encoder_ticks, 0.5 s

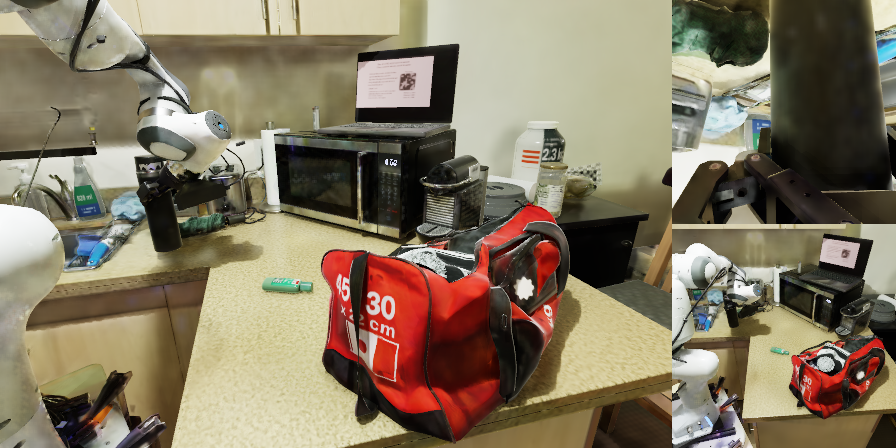R joints 51 13 -9 -121 80 130 -122, 372 538 172, -23 79 -57, -96 -28 0, 74. Camera 89 -506 427, 62 70 -34, 74 -67 -3
2633,2197,1947,670,2960,3532,664,74

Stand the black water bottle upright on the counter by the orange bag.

2626,2141,1942,635,2945,3505,679,34
